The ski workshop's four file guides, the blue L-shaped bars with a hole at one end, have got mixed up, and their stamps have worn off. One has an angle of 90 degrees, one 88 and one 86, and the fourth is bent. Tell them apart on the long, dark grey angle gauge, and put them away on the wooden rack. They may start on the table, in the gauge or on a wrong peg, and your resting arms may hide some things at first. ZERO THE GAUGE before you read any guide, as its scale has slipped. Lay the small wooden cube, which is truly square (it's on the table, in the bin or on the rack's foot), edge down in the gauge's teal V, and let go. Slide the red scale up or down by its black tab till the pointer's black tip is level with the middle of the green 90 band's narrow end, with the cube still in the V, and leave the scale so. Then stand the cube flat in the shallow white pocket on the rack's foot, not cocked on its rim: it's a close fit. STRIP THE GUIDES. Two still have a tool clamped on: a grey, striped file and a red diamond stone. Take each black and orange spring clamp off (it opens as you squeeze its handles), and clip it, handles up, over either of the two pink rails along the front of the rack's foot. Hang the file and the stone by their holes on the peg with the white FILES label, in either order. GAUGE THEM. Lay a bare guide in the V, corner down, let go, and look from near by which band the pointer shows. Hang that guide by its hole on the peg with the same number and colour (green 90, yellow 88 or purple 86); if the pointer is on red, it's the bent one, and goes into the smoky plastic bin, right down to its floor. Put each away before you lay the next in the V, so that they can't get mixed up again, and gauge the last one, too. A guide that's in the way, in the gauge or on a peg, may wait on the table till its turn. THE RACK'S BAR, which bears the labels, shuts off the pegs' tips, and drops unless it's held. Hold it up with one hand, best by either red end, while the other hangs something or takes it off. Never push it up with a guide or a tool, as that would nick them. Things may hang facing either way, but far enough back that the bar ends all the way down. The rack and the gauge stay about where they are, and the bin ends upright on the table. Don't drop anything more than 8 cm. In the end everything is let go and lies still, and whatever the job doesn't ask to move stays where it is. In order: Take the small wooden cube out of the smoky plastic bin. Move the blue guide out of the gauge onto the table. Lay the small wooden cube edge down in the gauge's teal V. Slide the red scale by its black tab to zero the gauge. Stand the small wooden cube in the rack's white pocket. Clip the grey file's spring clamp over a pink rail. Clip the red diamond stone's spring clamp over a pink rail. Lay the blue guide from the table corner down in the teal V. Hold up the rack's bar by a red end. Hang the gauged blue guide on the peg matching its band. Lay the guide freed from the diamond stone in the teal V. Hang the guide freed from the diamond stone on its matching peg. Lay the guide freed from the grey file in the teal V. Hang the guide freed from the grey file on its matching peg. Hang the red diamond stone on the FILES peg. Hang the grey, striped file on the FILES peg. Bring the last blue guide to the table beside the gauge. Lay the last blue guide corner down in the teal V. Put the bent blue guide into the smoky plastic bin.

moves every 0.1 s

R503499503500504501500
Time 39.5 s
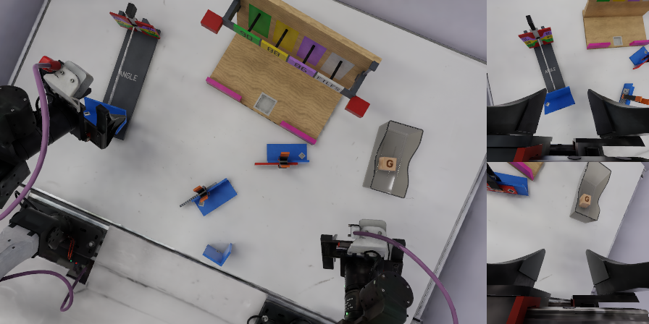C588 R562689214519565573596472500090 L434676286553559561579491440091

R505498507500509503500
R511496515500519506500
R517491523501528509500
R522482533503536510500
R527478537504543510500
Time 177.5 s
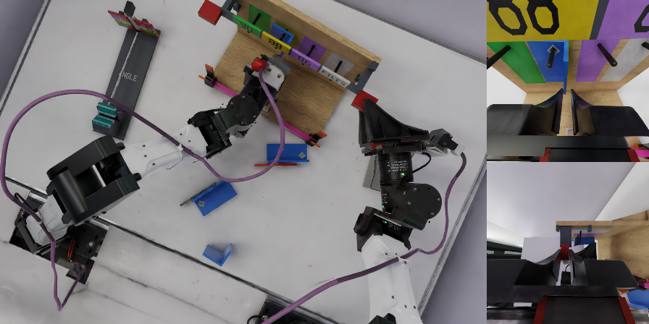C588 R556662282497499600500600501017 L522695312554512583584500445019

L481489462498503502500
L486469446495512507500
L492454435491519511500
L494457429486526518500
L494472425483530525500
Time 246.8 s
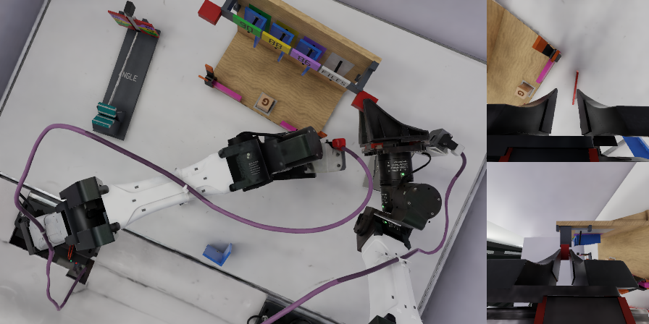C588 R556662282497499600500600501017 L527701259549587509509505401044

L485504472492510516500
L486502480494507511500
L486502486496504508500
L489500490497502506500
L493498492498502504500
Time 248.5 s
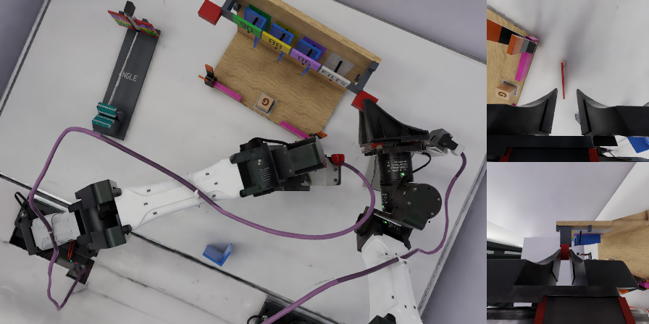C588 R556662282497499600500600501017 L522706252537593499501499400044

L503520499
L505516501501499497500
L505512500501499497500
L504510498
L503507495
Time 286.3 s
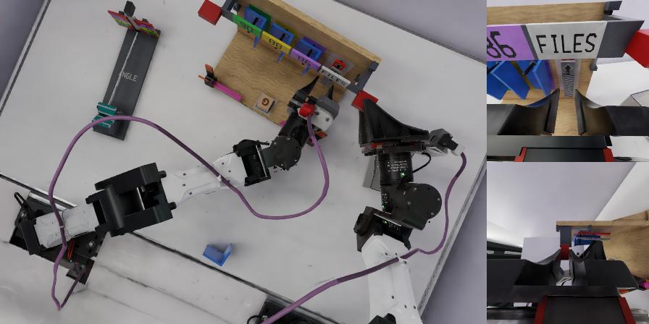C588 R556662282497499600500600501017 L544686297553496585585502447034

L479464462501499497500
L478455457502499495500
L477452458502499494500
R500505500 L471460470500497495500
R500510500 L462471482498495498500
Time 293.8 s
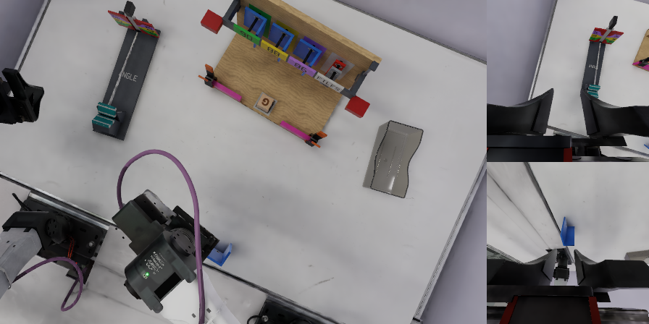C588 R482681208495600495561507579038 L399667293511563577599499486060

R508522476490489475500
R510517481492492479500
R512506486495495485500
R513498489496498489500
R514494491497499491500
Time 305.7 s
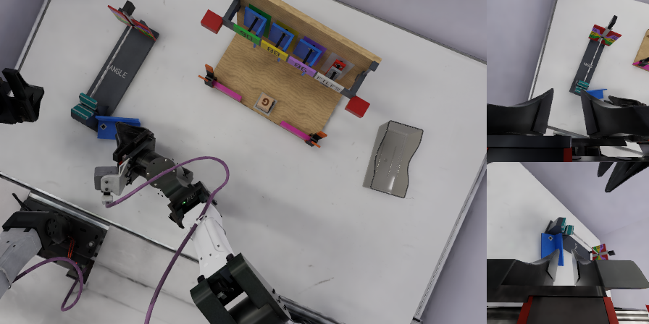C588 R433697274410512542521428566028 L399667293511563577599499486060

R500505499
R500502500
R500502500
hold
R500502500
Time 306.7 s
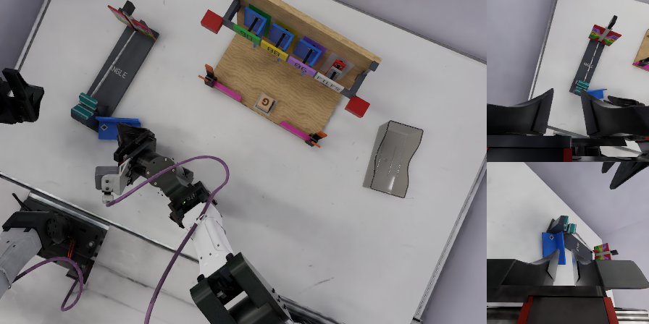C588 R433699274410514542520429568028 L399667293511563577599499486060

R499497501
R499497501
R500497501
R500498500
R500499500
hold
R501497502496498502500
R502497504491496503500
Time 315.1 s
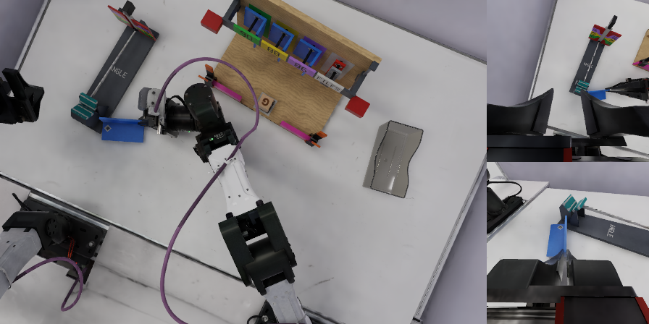C588 R442710279401512504505507600005 L399667293511563577599499486060

R536454496485504503496 L504508498497503501500
R538452491478505504496 L508515496495507502500
R538454486469506505496 L513527492492512503500
R537457484464507505496 L517536488489516504500
R536460482462507505496 L520540486488519504505
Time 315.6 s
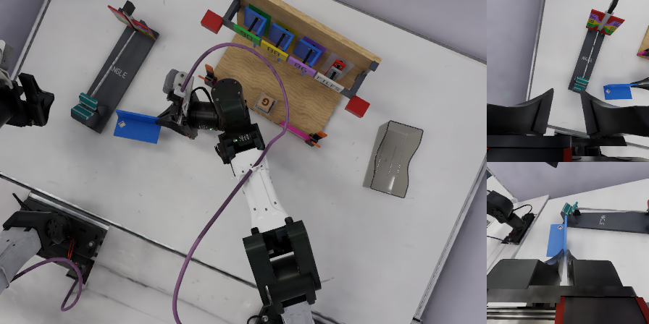C588 R455697277401512512516534593005 L402674291516569570597501478061

R536461481461507505496 L522539486488520504505
R532464482464506505496 L522538485488520503505
R528467483467505505496 L521536485489520503500
R522473484474503505496 L518531487490518502500
R517479485478502504496 L516525489492516502500
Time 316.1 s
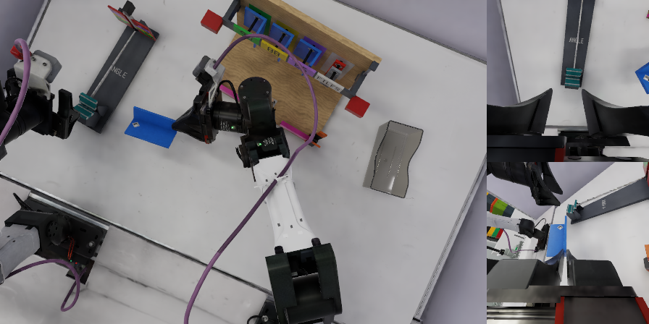C588 R465687273403514519524565572005 L408688286525580555591501458065

R510484487485500504496 L512515493496511501500
R506486490491498503496 L508507495498508500500
R504488492495498503496 L505503497500505499500
R504488493497497503496 L504501499500504498500
R504486494499497503496 L504501498500503498500
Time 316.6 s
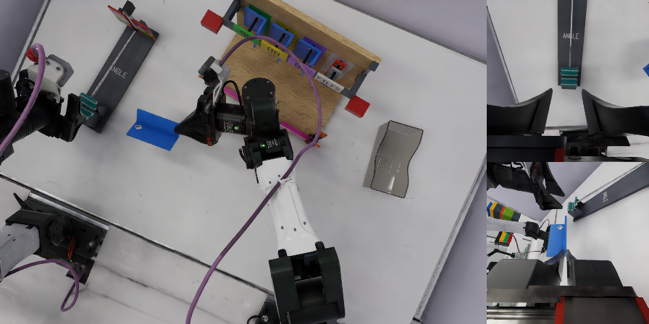C588 R466687271403515520525572565005 L410691285527582551588501453065

R504487494499497503496 L503501498500503498500
R504487495500498503496 L503501498
R503490496500498502496 L502500498
R502495498 L501499499
R500499500
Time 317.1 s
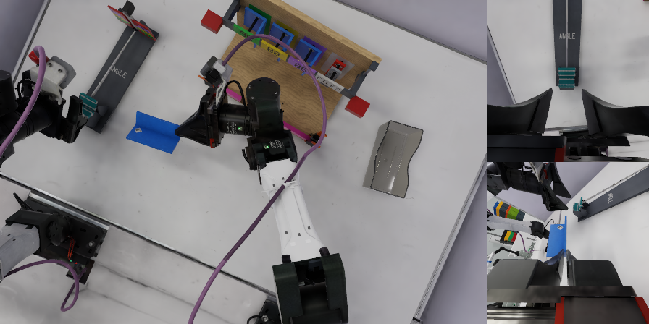C588 R468683269402513517521573565005 L411691285530581550587499450065

R499502501
R499502502
R499502502
R499502502
R499502502
R499502502
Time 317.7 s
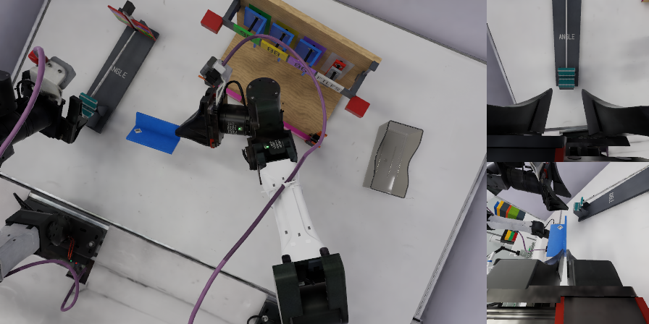C588 R468683269402513517521573565005 L411691285530581550587499450065

R500502502
R499502502
R499502502
R499502502
R500502502
R500503501
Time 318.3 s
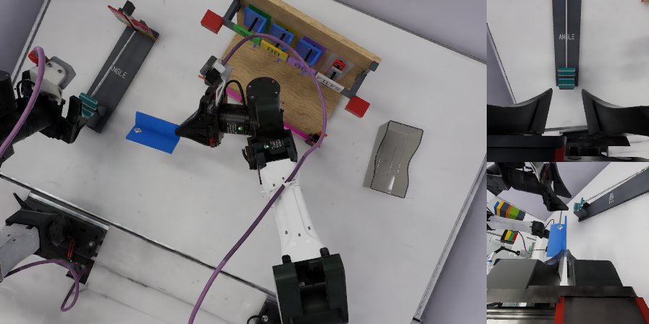C588 R468682269402513517521573565005 L411691285530581550587499450065

R500503501
R500504501
R500504501
R500503501 L499508500
R500504501 L499515500
R500504501 L499522500
R500503501 L500524503
R500503501 L500524506
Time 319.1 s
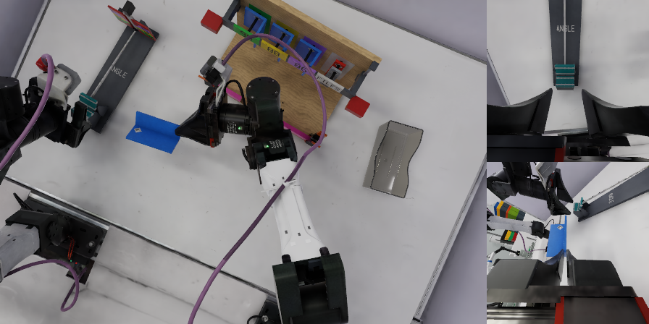C588 R468683269402513517521573565005 L411698283529582549587498450065

R500502500 L500525508
L500522509
L501519510503500500500
L501510510503500500476
L501504509503500500476
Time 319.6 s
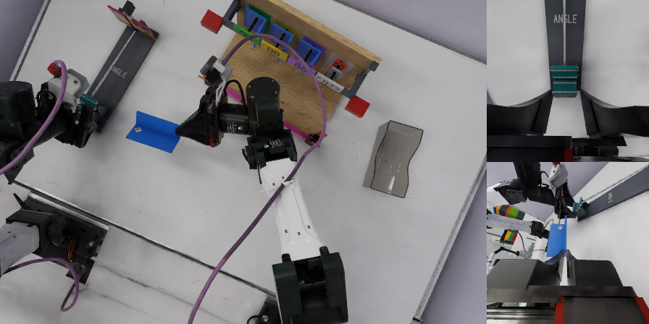C588 R468683270402513517521573565005 L411706283529582548587498450051

L501500508503500500482
L501500506
L501501504
L500501502
L500502502
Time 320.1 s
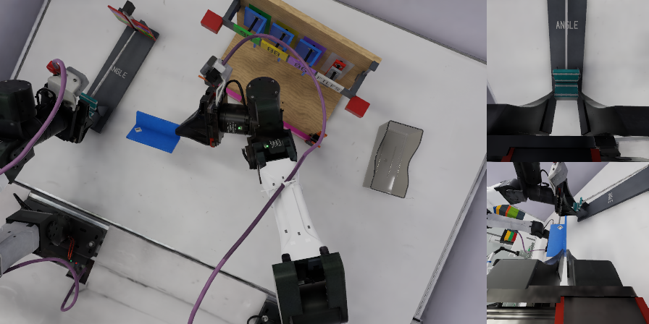C588 R468683270402513517521573565005 L411705284530581550587499450042

hold
hold
L504500498500498501500
L508499496500496500500
L511499494500494500500
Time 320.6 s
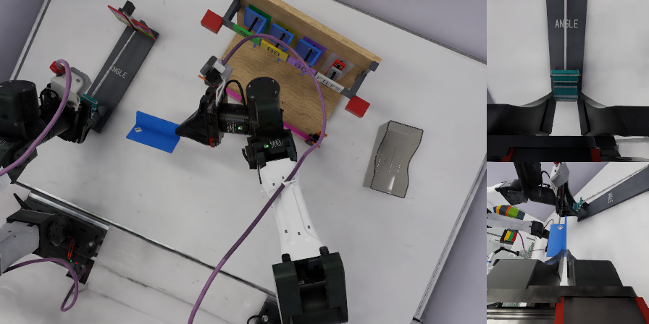C588 R468683270402513517521573565005 L411706284527582551587501451042

L513498493500492499500
L517498491500492498500
L519498491499491497500
L518497491499491497500
L518497492499490496500
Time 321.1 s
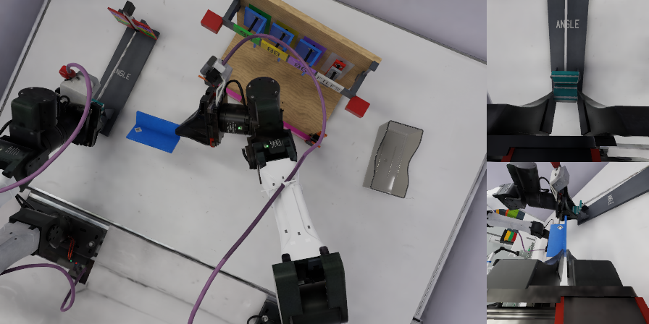C588 R468683270402513517521573565005 L416707282522582553591503458042

L518497492500490496500
L518497492500490496500
L518497492500491496500
L517497493500491496500
L513497494499493496500
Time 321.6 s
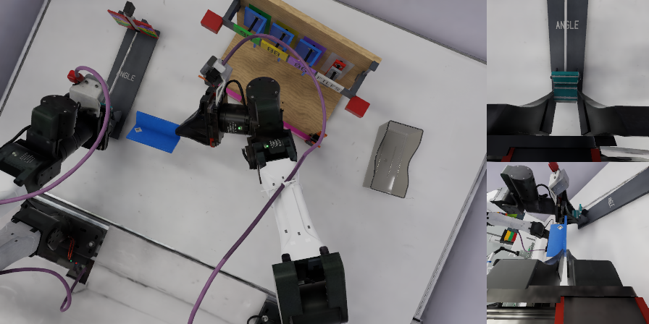C588 R468683270402513517521573565005 L421706280517581555594503466042

L509497496499494496500
L506498497499496497500
L505498497499498497500
L505498498
L505498497
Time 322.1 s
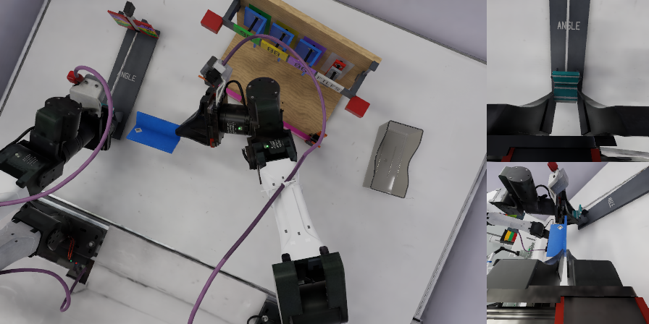C588 R468683269402513517521573565005 L422706280516581556595502470042

L505498497
L504498498
L504498498
L502498499
L502498499
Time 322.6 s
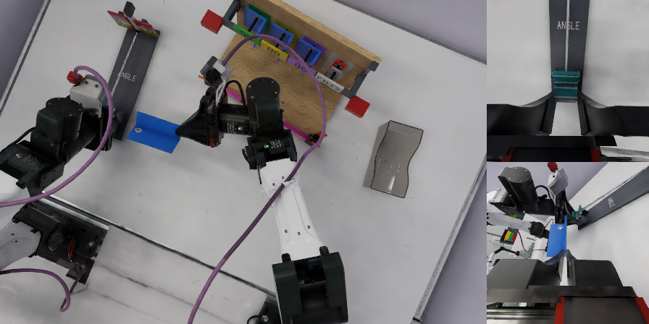C588 R468683269402513517521573565005 L422706280517581556596500471042

L502498499
L501498499
hold
hold
hold
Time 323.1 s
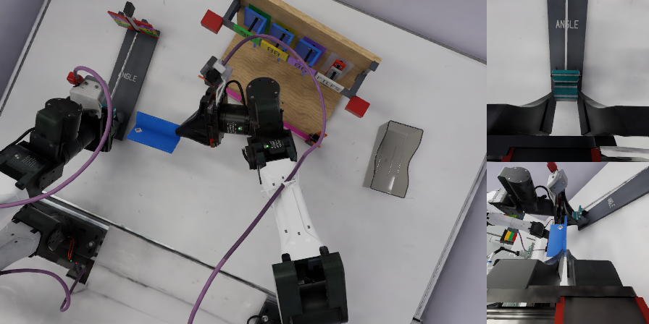C588 R468683269402513517521573565005 L423706279518581555595499470042

L500499502
L500499502
L500499502
L500499502
L500499502
L500499502
L500499502
L500499502
L500499502
L500499502501500501524
L500499502501499501524
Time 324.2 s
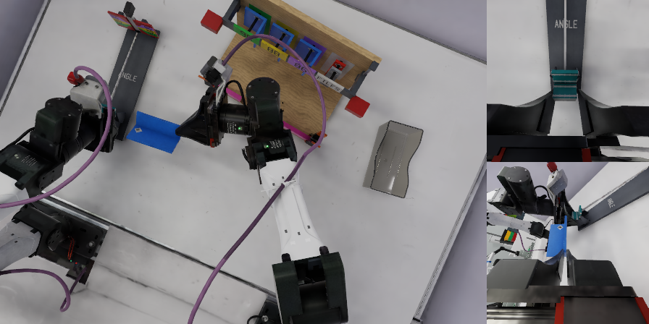C588 R468683269402513517521573565005 L423706279519582555595498469056

L499500502501499501518
L497501501
L496502501
L497502501
L497502501
L497502501
L497501501
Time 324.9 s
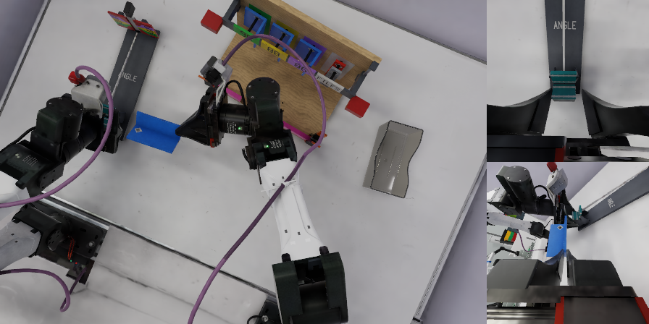C588 R468683269402513517521573565005 L424706279519582555595499469065

L498500501
hold
hold
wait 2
L499493498
L499485497
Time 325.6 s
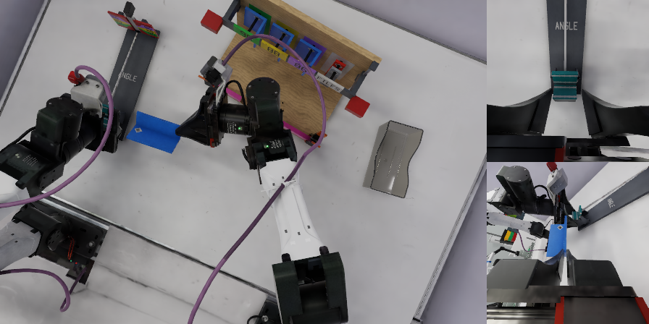C588 R468683269402513517521573565005 L423706279518581555595500470065

L498476495
L498468494
L497462493
L494463490
L490463491497500501500
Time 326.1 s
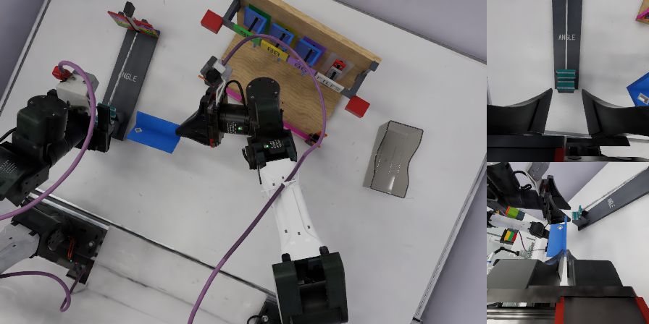C588 R468683269402513517521573565005 L423693279519579558595499470065

L487462493496500502500
L483464499497501502500
L481466503498502501500
L478477511501505500500
L478485517504507498500
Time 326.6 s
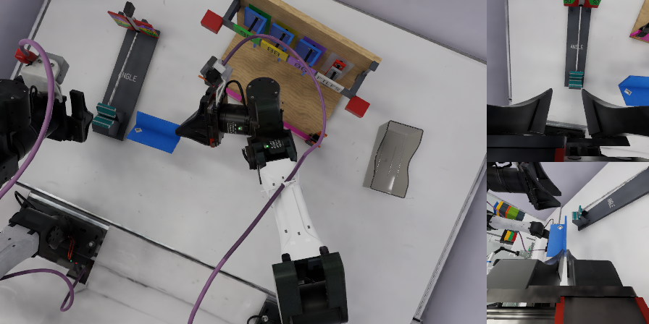C588 R468683269402513517521573565005 L416680284516578561597500474065

L477492529509510496493
L478493540515512494493
R492499503 L480494550520514493488
R484499506 L481498553521515493493
R474498510500499500496 L485498550521516493493
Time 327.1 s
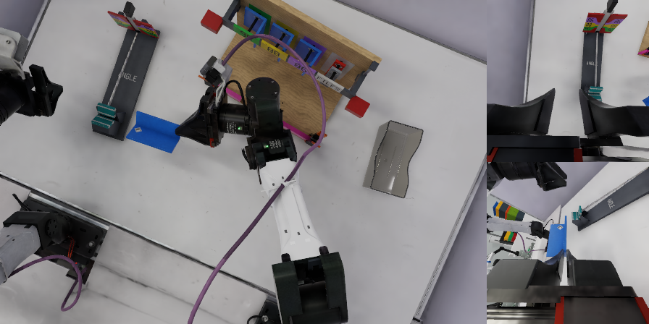C588 R467683270402513517521573566005 L402679299522567571596498472053

R465497515 L488495549521516494500
R458499517498499499496 L494493539520515495500
R458507517495499498496 L498491531517513495500
R460511517493500497496 L504492518513511497500
R462512516492501497496 L506494510508509498500
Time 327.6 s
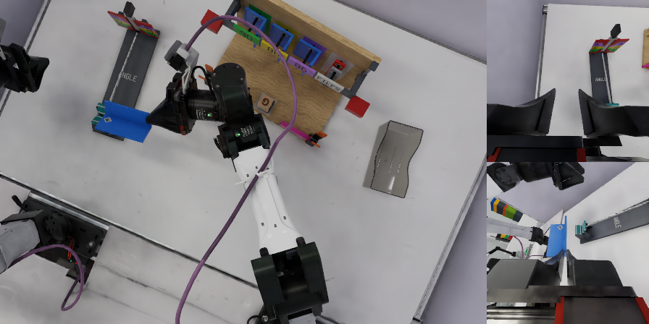C588 R453678276402512514518569570005 L397678312531552579593499464051

R464514514491501497496 L508497503505508498500
R465514513491501497496 L507500500503506498500
R469519512492501497496 L506502498501505499500
R472525510492501497496 L506503497501505499500
R479533508492502497496 L505504497500504499500
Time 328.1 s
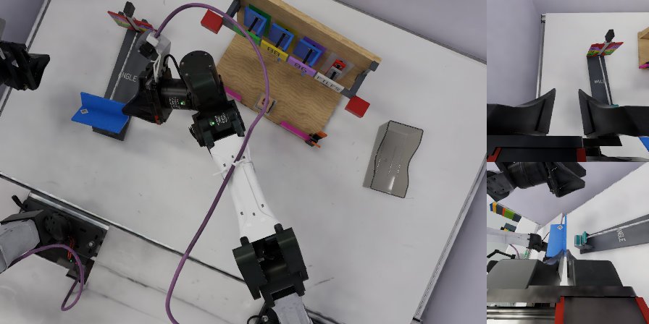C588 R441680280402512512517570570005 L398677312535549580592500460051

R483538507492502497496 L503503497
R487538506493502497496 L501501499
R489534506495502498496
R491523505496502499496
R492514504
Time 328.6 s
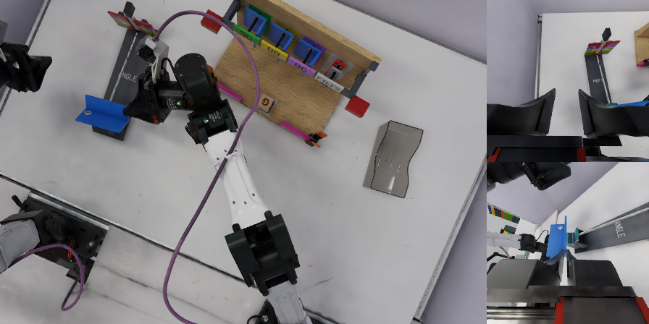C588 R439690281402516512520573565005 L399678312537549579591499458051

R493507504
R493506503
R493506503
R493507503
R493507502
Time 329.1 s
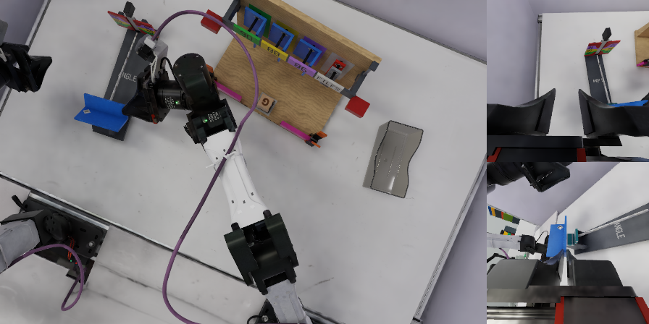C588 R438690281402515513520573565005 L399678312537549579591499458051

R495506501
R498504501
hold
R501497502
R502497501
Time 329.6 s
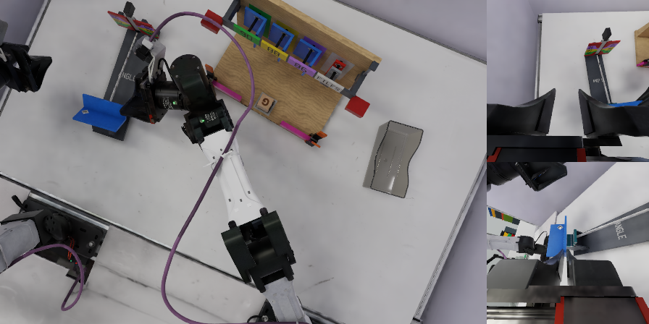C588 R437692281402516513520574564005 L399678312537549579591499458051

R502499501
hold
R502499500
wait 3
R501503499501501501496
R500507497501502502496
R499512495501503502496
R499512495500504503496
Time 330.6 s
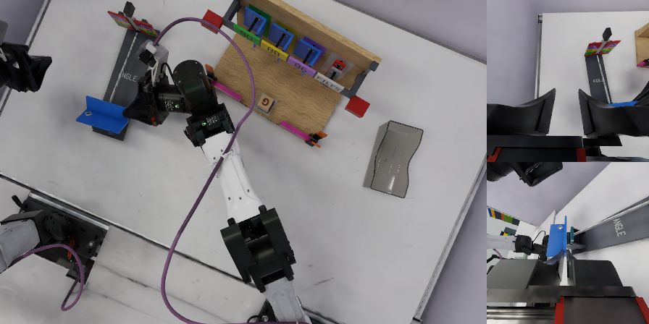C588 R437696280402515514521574563005 L398678312537549579591499458051

R499506498502504503496
R497501499503503503496
R497499500503502502496
R497502500
R498503498
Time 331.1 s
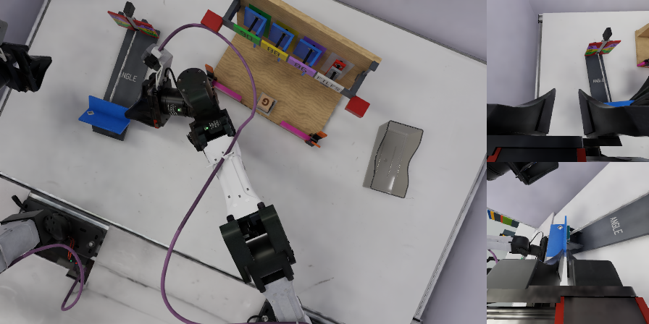C588 R437698281402512517521573565005 L398678312536549579591499459051

R498504497
R498506496
R498505496
R498505496498500500524
R498506496498500500524
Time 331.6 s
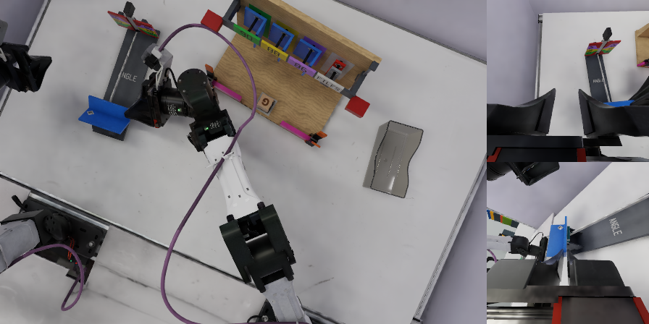C588 R437698281402511518521573565016 L398678312536549579591499459051

R498505496498500500521
R498506496
R499505497
R499503498
R500502500
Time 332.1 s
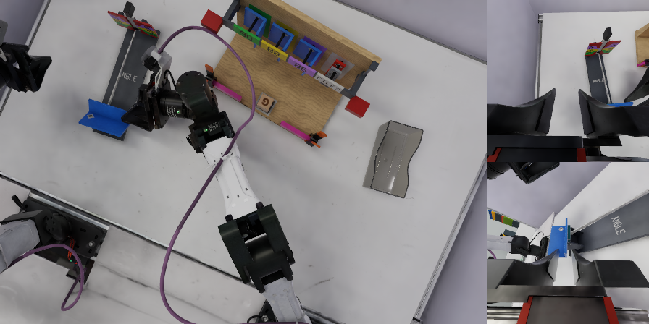C588 R436699280402511517520574565027 L398678312536549579591499459051

R501502500
hold
hold
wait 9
R500501500500500499472
R500500500500500499472
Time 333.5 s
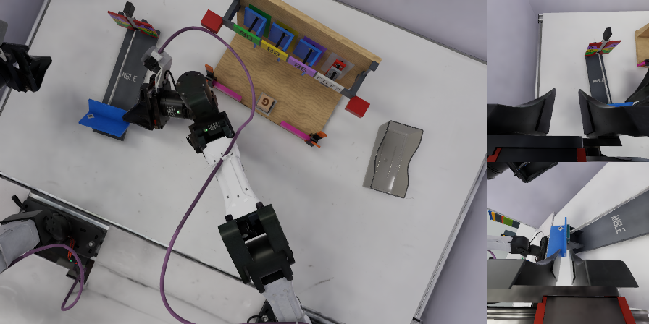C588 R436699280402512517521574564011 L398678312536549579591499459051

R500500500500500500483
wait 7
R501493500
R502486500
R503478500
R504471500
R506464499
R508458499502500500496
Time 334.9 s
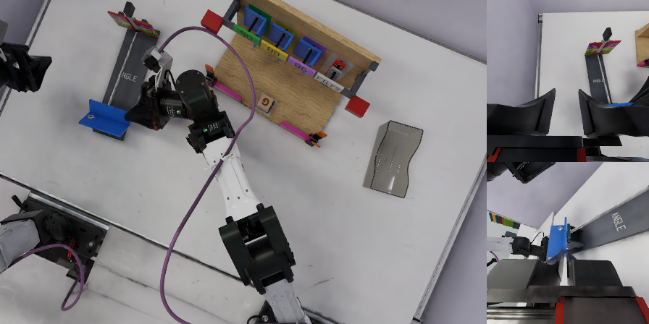C588 R437698279403515518522576561005 L398678312536549579591499459051

R513456498504501500496
R518456498506502499496
R531459499506505498496
R541462502507508497496
R556463500507513494496
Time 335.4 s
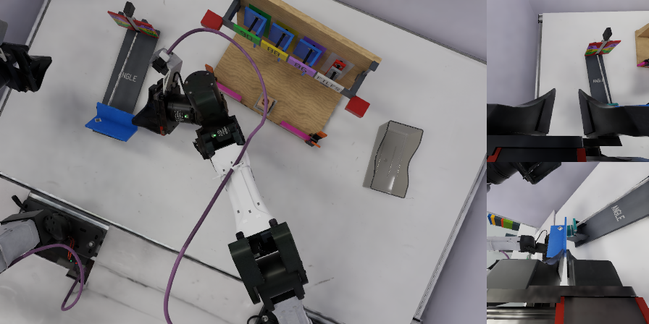C588 R445692276404520521529577557005 L398678312536549579591499459051

R565462498508516492496
R573460489508519489496
R577457483510521487496
R579460476509522485496
R579464474509523483496
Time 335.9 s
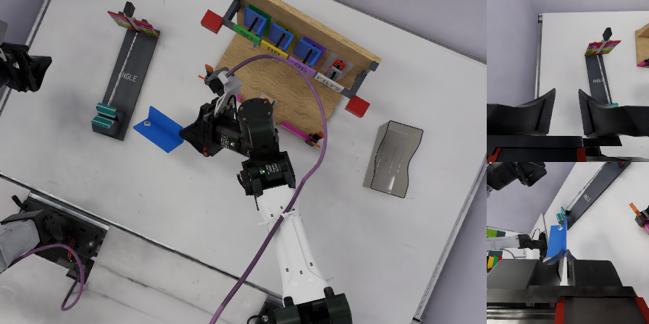C588 R472683268417534545554569548005 L398678312536549579591499459051

R579469473507523482496
R580475471505524481496
R581480470504524481496
R583483469503524481496
R585486471502524481496
